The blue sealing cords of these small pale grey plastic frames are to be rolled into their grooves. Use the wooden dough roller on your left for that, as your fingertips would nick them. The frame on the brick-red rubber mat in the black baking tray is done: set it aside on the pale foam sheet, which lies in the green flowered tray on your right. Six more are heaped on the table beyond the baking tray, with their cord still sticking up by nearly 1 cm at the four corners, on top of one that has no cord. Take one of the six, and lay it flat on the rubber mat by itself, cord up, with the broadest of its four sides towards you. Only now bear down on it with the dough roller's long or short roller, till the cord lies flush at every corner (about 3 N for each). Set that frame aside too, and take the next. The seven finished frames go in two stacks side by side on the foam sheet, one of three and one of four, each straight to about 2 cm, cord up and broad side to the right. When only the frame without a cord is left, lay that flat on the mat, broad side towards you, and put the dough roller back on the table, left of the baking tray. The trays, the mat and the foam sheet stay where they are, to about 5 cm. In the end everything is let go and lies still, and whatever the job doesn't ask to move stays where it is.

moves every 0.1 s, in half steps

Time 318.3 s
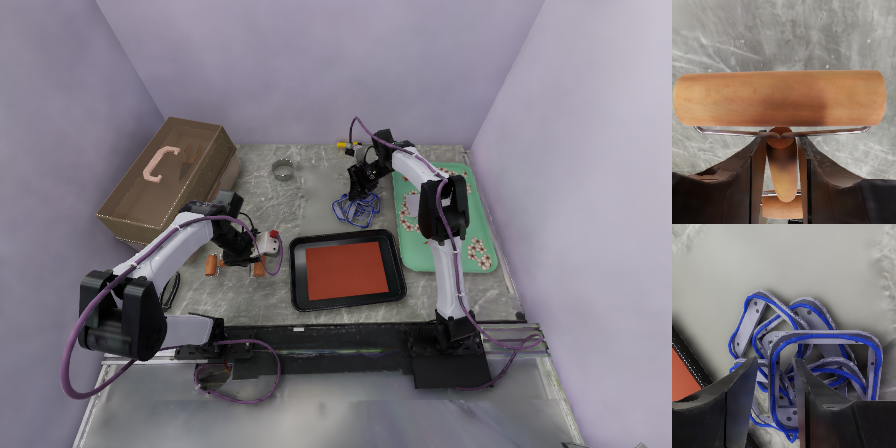C560 R515703396434575507553540575031 L441694333534594498506496400023

R500496500500500500469
R500496500500500500481
R500498500500500500492
R500498500500500500492
R500498500500500500492
R499484502
R501472503
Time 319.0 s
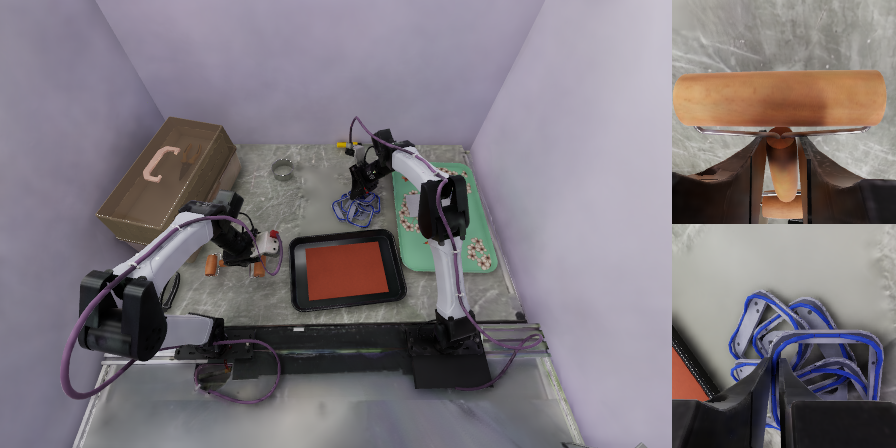C560 R515702396434575507553540575009 L441694333534594498506496400023

R502458505
R503448508
R500434496500502500492
R498422483499504497492
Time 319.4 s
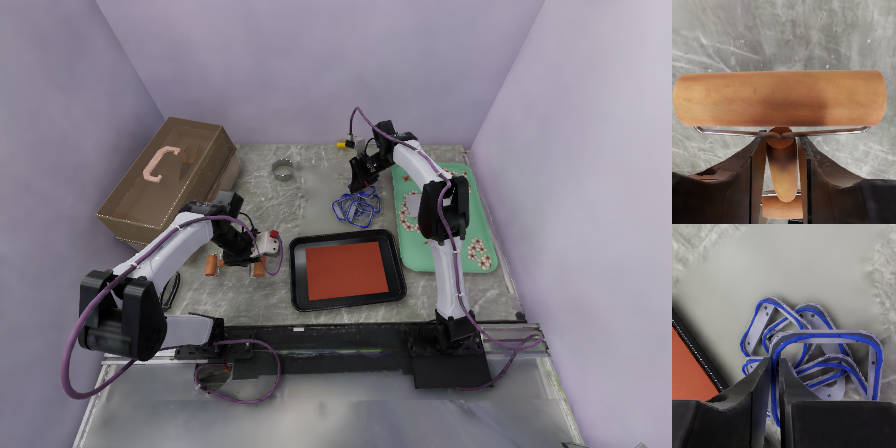C560 R515695398433574508553540575009 L441694333534594498506496400023

R488436442506524492492
R479438410518546487492
R462456374532564483492
R440464385548574482492
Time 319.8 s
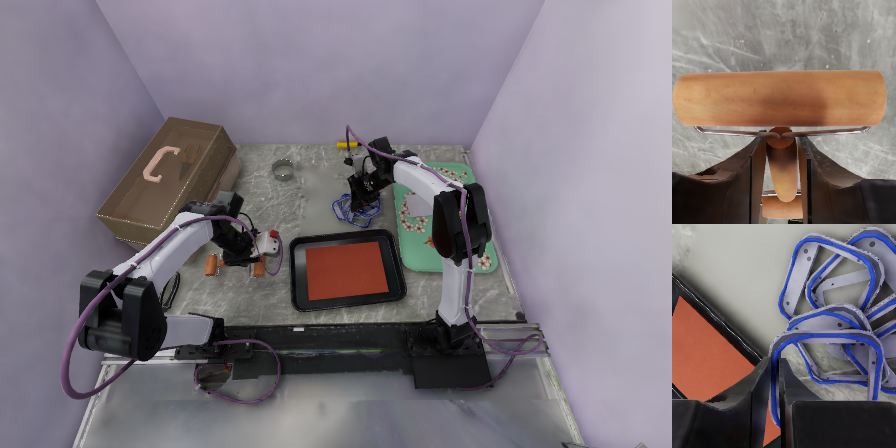C560 R514695376445582514568534564009 L441694333534594498506496400023

R436490408555582481492
R446518418551592480492
R460534418545598479492
R467532413543602478492
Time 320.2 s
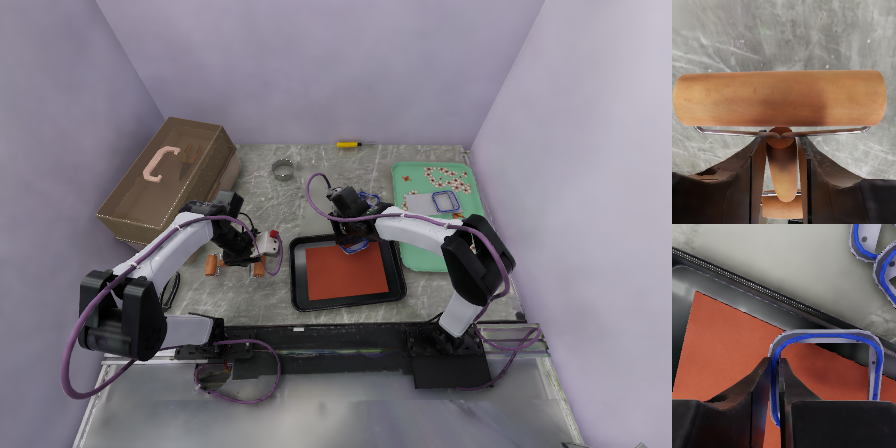C560 R503702352468586541588511546009 L441694333534594498506496400023

R480518435539594482492
R493512453537586486492
R518526487524568488492
R528532510520552488492
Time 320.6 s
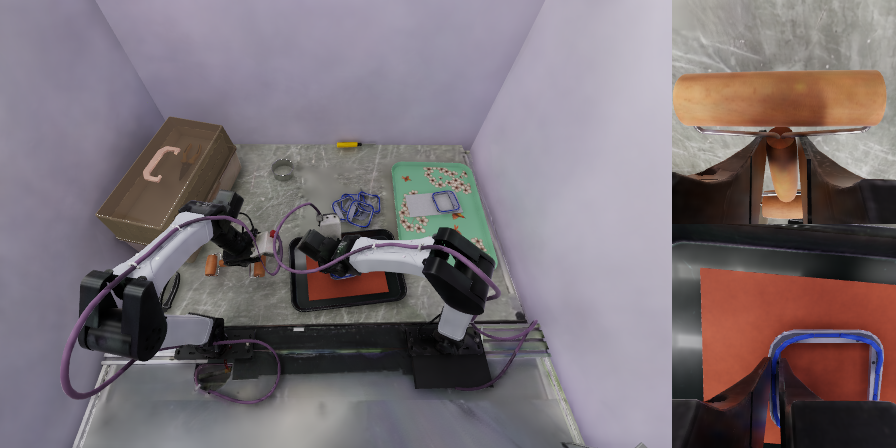C560 R499708339491582556598498519009 L441694333534594498506496400023

R524510524518534496492
R514492525516522499492
R510482523515516501492
R508484520513512500492
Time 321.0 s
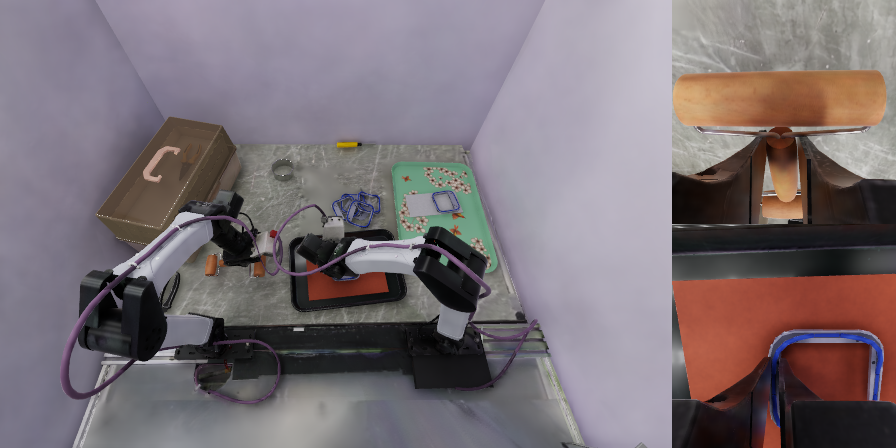C560 R501710340497581558599497510009 L441694333534594498506496400023

R507484517513508498492
R507484517513508498492
R506486514510506498492
R503488511507504499492
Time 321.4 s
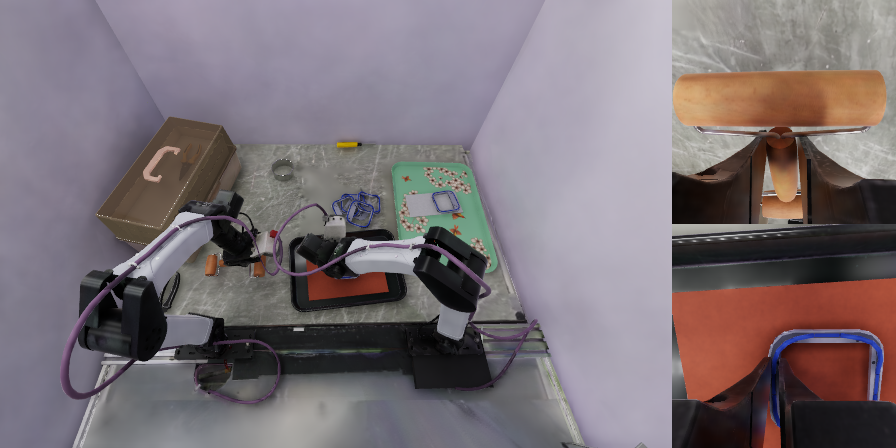C560 R502709342499579562600496506009 L441694333534594498506496400023

R501490507
R498492504
R499494502
hold
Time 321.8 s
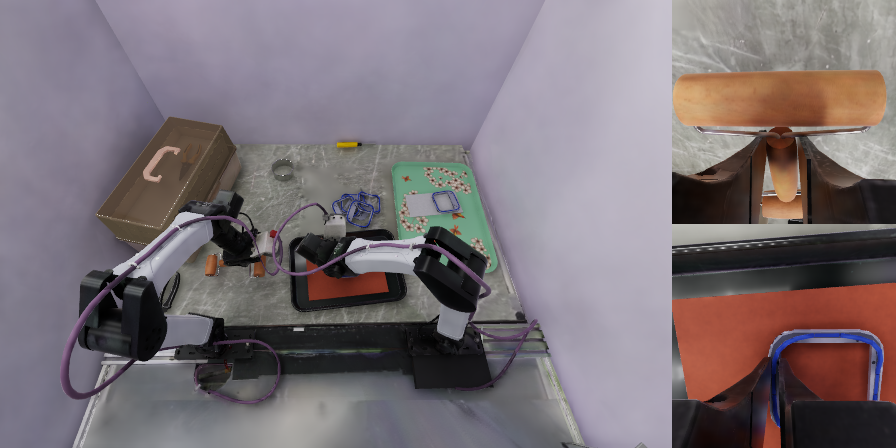C560 R502708343500578563600496505009 L441694333534594498506496400023

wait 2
R498502499
R498506499
R497510496
R497514496
R497516496
R497518496
R499518497
R499518497
R500518496500500500514
R500518496498500499514
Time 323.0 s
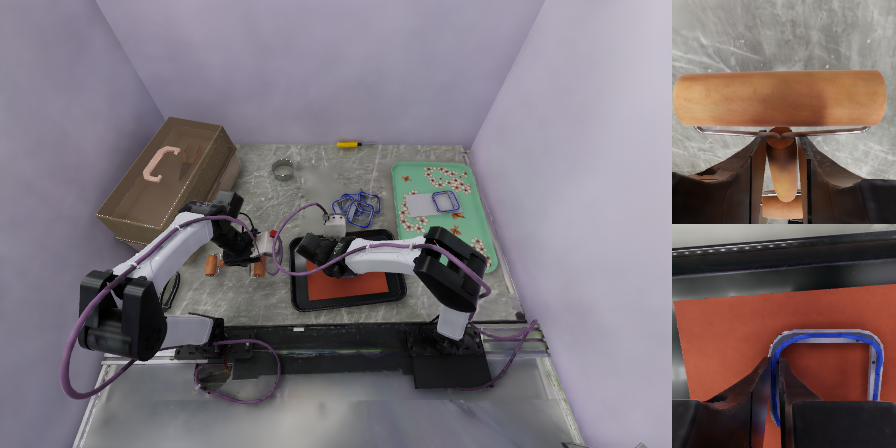C560 R501708343499577563600497505014 L441694333534594498506496400023

R502518496498500499513
R503518495
R503518495
R505518494
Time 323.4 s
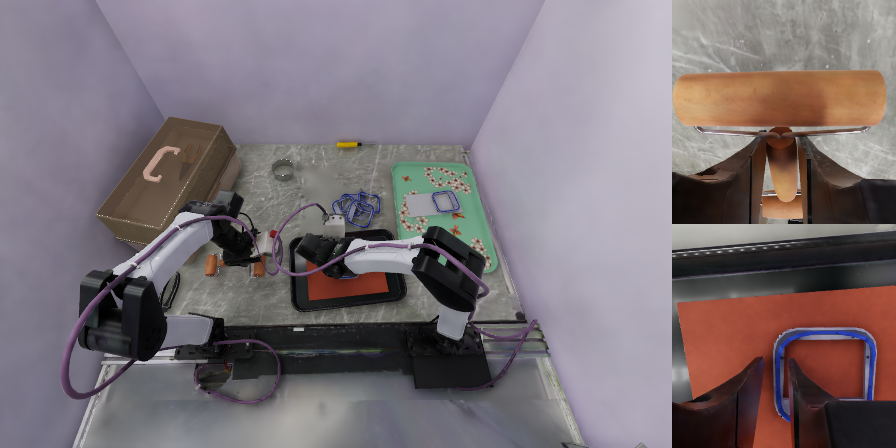C560 R501709343499577564600497505021 L441694333534594498506496400023

R507514495
R506494497
R504474497
R501456498
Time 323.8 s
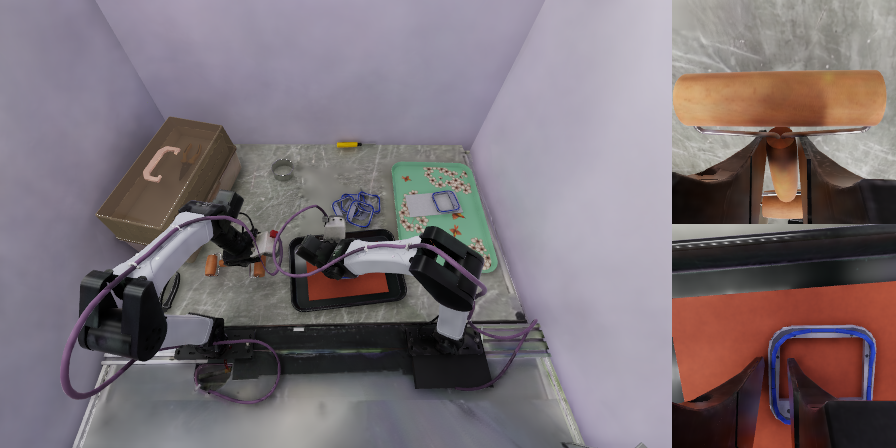C560 R502710342501578563600495505021 L441694333534594498506496400023

R501440498
R504422514499488502500
R505406530495476504500
R529400565491450504500
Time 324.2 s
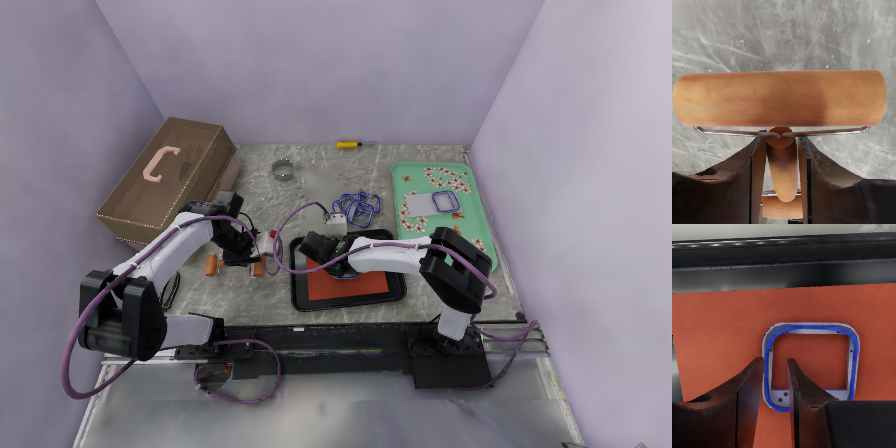C560 R504705343499579561599494510021 L441694333534594498506496400023

R553404598486430502500
R568410617487412502500 L526498502500500504490
R563416617490398506500 L553498503502500510490
R548414611497386510500 L600496507502498522490
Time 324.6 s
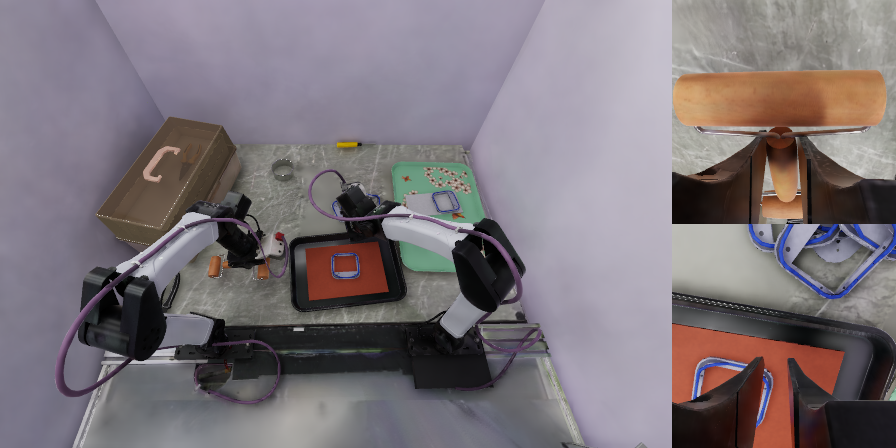C560 R520697362485585551593495536021 L446695331532595495503493400023

R535404613504380518500 L632492520507492531490
R524412592509390518500 L652484537512486538490
R515436566510404516500 L662478549516480538490
R509458539507416513500 L656478548518476539490
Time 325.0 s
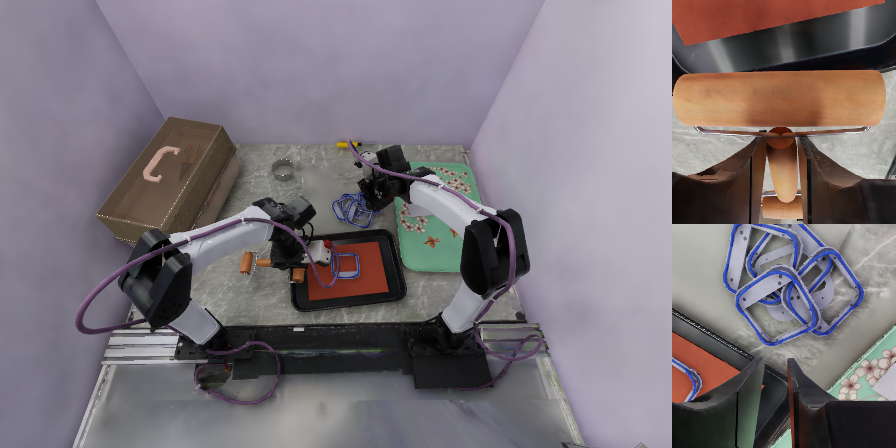C560 R529687379462582543573498568021 L472696332514599493498493400023

R506460532506424514500 L644480539516476538490
R507452538509432518500 L606494526514478534490
R517446545510440519500 L572504518512480529490
R505454525509454518500 L537514511509484525490
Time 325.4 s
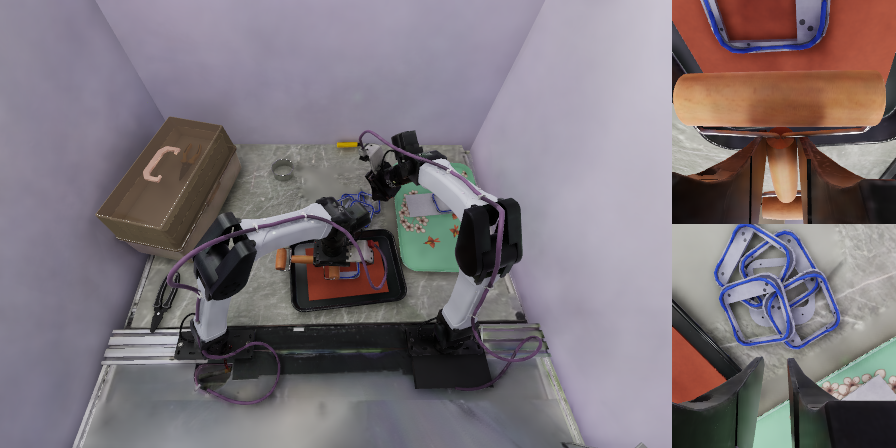C560 R533684387450580534554498584021 L493698335500600497503497400023

R493462505506464514500 L525516513508486520490
R481470490502474513500 L515506515510490512490
R480470492502480513500 L508494515508494506490
R480468496502484513500 L502484514510496503490
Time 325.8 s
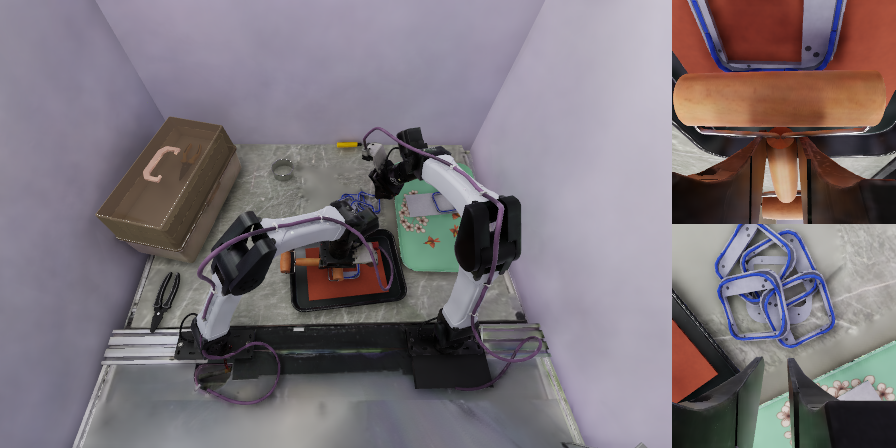C560 R534684386447580530547498588021 L495702335493600496508497400023

R480468499502488513500 L503480515509498500490
R482472500502490513500 L503480515509498500490
R486482497502492510500 L504480514509500500490
R491492495499496506500 L502482513507500499490
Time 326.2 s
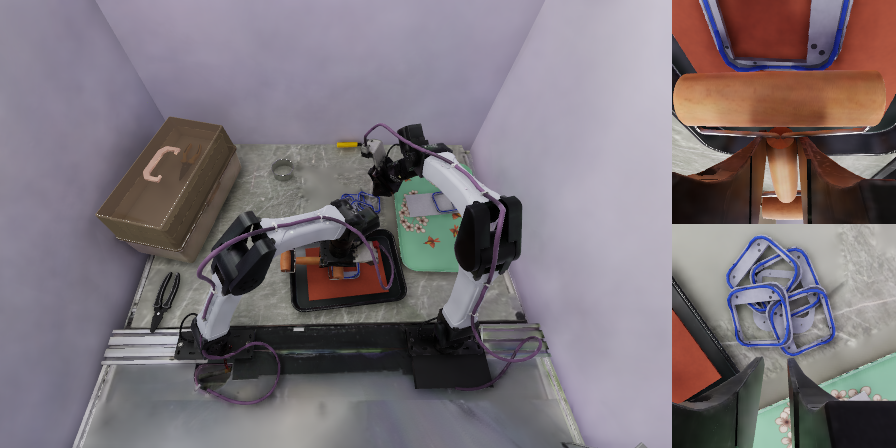C560 R531681386443577528543499590021 L495701336493600498509498400023

R496494498 L503488508
R500496500 L500492504
R501498503 L499494502
L502494501
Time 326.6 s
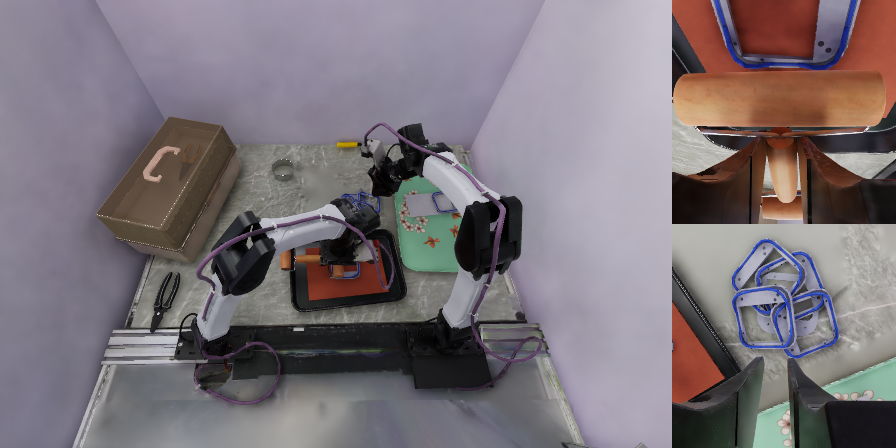C560 R531680386441576527542500591021 L495700337492600500509500400023

R504500502 L502496501
L502496501
L502496501
L502496501
L502496501
L502496501
L503496499
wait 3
L501508498498502504490
L500520496496504507490
L495534493493504510490
L489552490490504515490
L477572483486504522490
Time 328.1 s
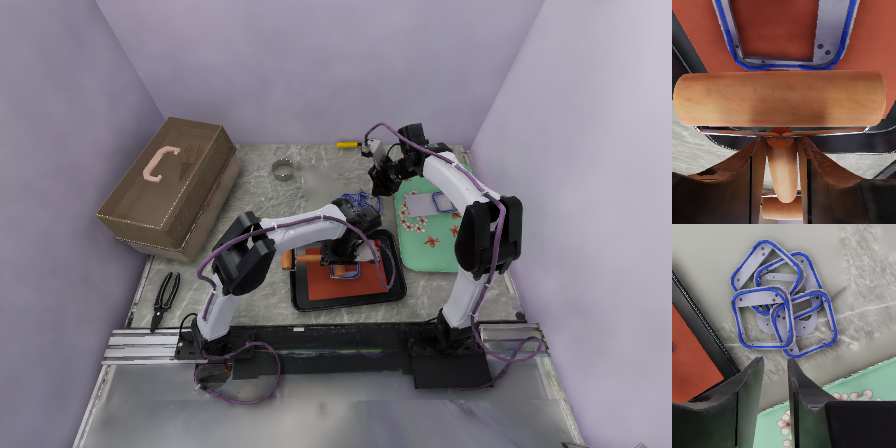C560 R531680386441576528542500591021 L495701337492600499508500400023

L468590479482504526490
L460588477482504526490
L450580474482504526490
L448564475484504521490
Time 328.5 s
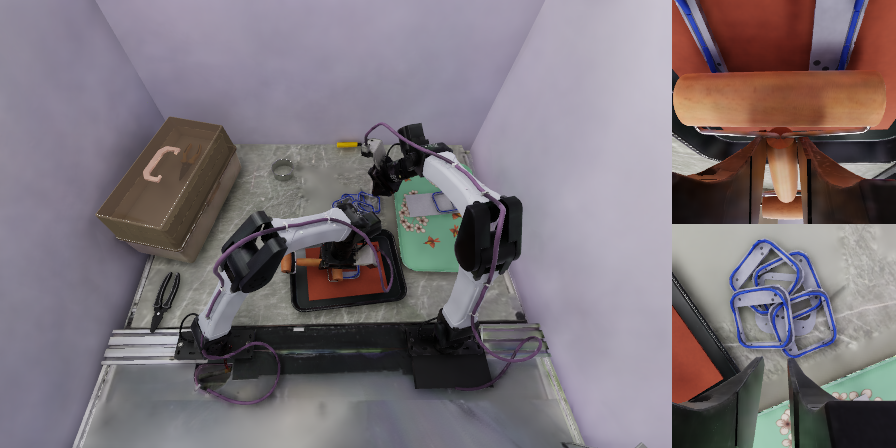C560 R531680386441576528542499591021 L494706336487599497508498400023

L440564473484504521490
L458534480491504513490
L479496493497504501490
L505480503500502496490
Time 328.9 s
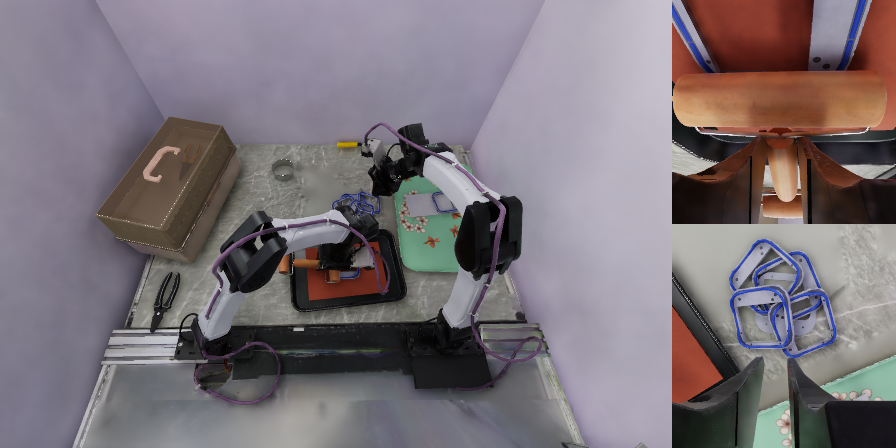C560 R531680386441576528542499591021 L492707336485599497508498400023

L522466509502502492490
L537470511502502492490
L548478507
L555498499
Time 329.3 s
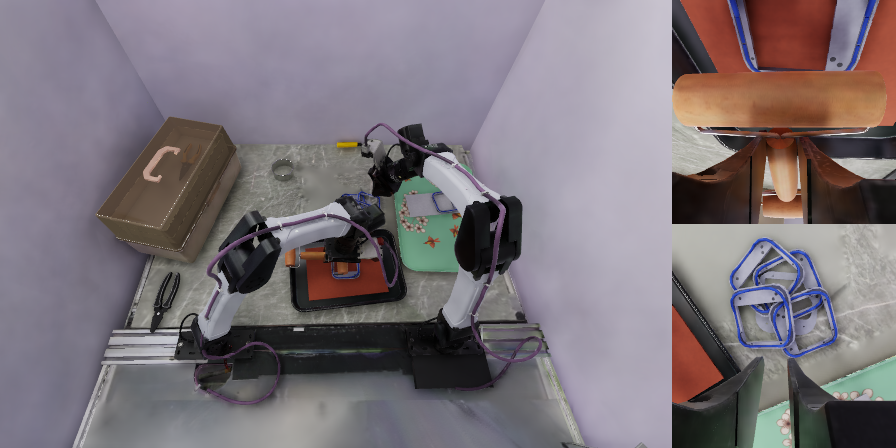C560 R531680386441576528542500591021 L499699340493600502507503400023

L562518490492502507490
L556538484489500512490
L542546481487498516490
L512542481487496516490
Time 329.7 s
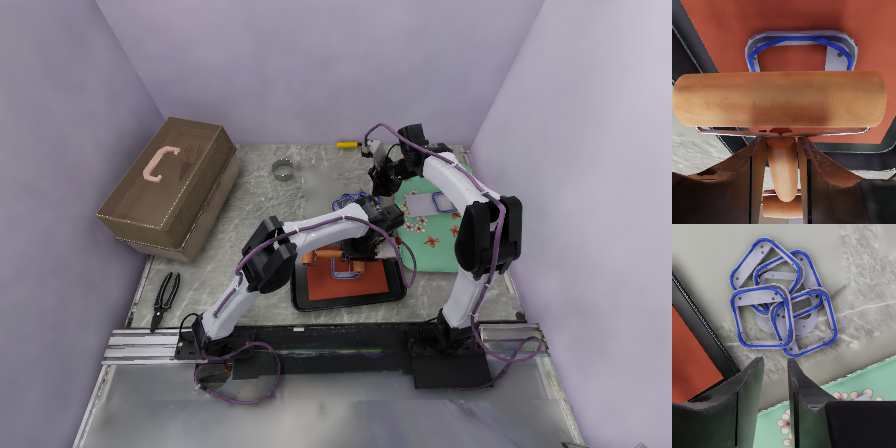C560 R531681386441576528542500591021 L511699340494600503505503400023

L495538484488496514490
L482546484489496517490
L482556484488498519490
L477580483485498524490
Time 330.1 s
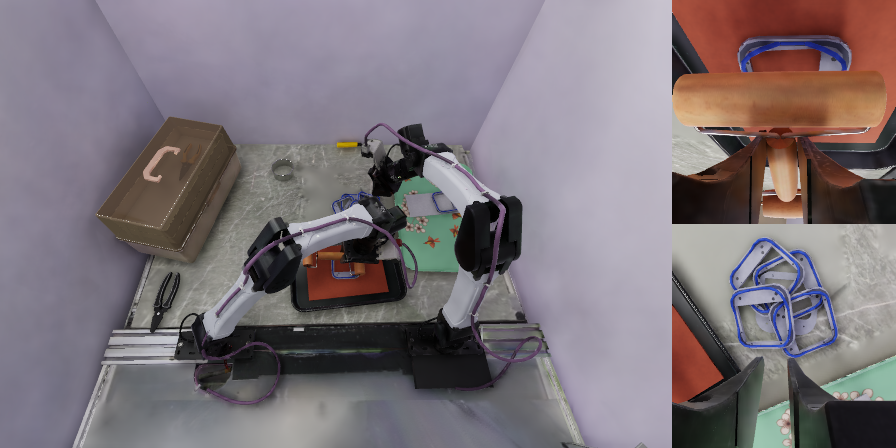C560 R531681386441576528542500591021 L511700339491600501506501400023

L473596479482498526490
L474596477482498526490
L476588476484498526490
L484576478486498522490
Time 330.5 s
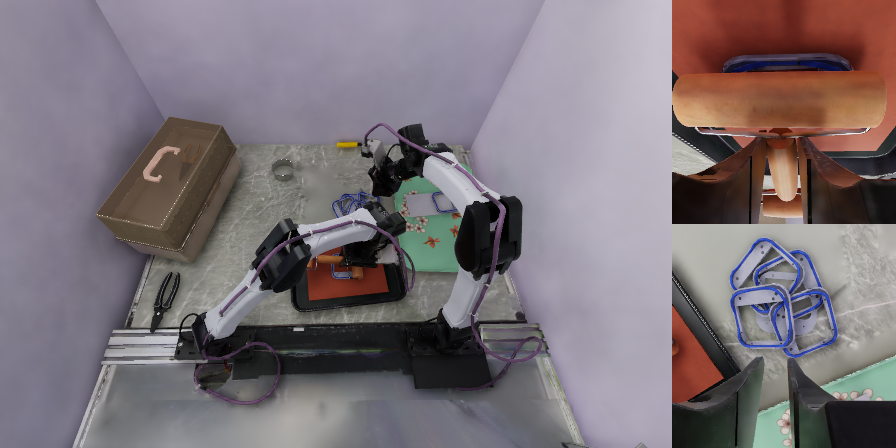C560 R531680386441576528542500591021 L510706338485599497506498400023

L491576479486498522490
L498536486493498510490
L507494495499498497490
L495470497503498490490
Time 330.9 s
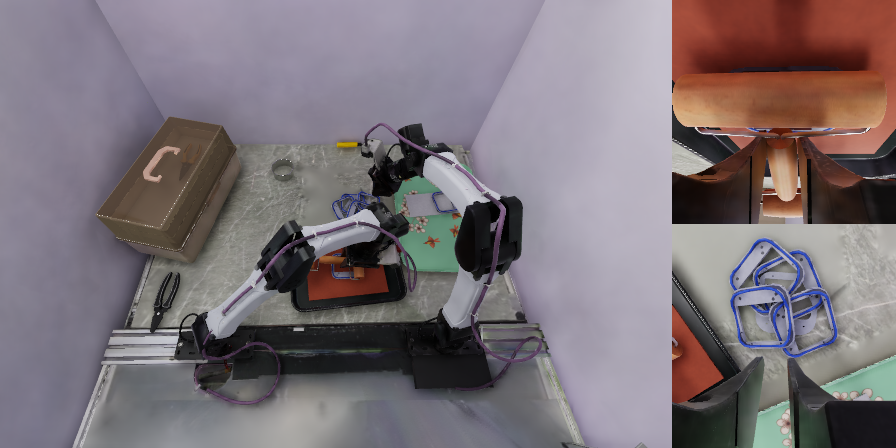C560 R531680386441576528542499591021 L511707338483599497506498400023

L484446501507498483490
L467434498506498485490
L454432496504500488490
L429442497500500491490
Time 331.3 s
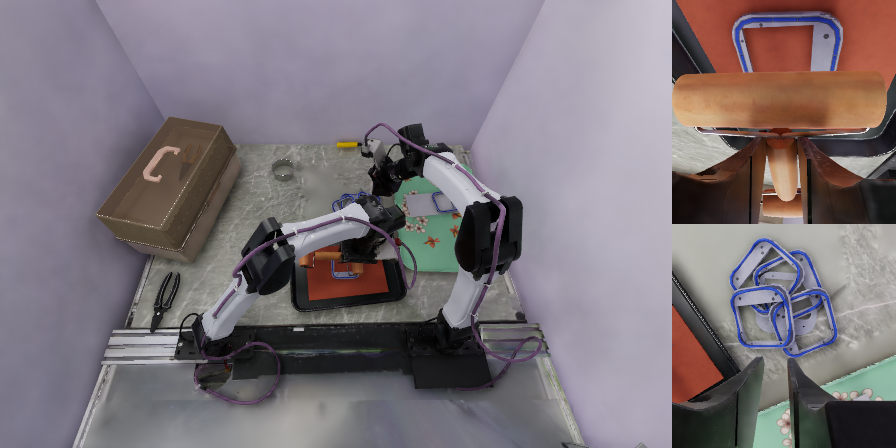C560 R531680386441576528542499591021 L508694337492600502506502400023

L398456496
R486510479496514491500 L361482495494500490490
R471520456490526484500 L348498497496502478490
R451534425483548473500 L340516495498504465490
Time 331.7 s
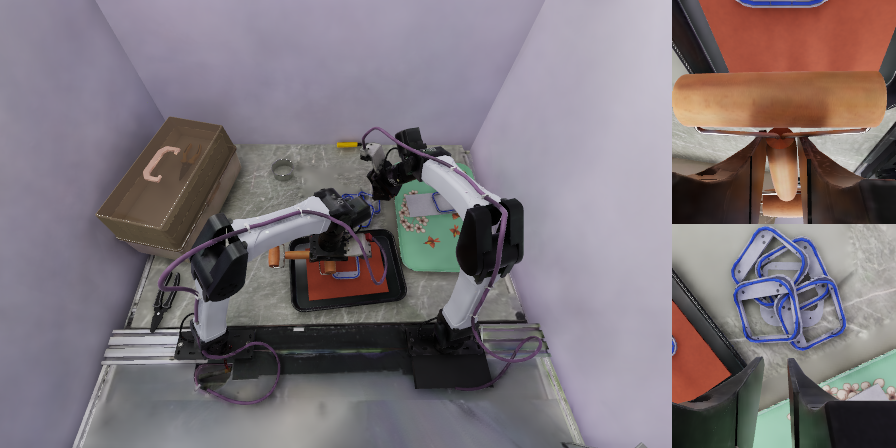C560 R530683382447580529548501588021 L484688334496600499510499400023

R429538406479560466500 L352522502500506457490
R427544403472574463500 L366532506502510454490
R437550404469584461500 L370538506501512455490
R448558401462592460505 L376540503500516457490
